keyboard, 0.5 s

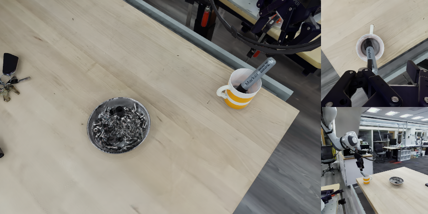R 212 379 348, -25 97 -7, -28 -1 96, 64. Camera 548, -1 89 46, 100 1 0

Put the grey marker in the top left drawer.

> d12 r3 s17 q3
